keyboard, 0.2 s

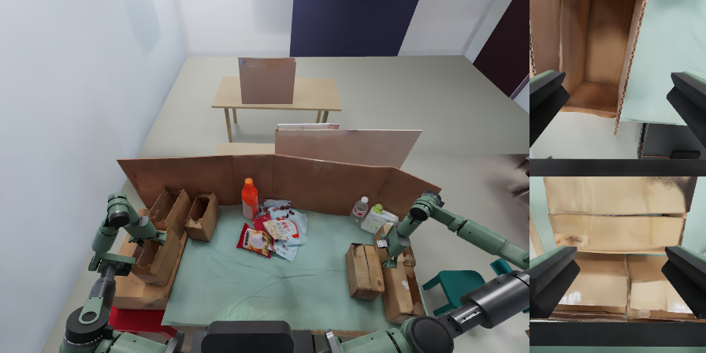R 496 1002 440, -1 100 0, 9 0 100, 69. L -491 984 486, 0 100 1, 100 -1 4, 75. Camera 1254, 0 75 67, 100 1 0

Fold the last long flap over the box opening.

esc
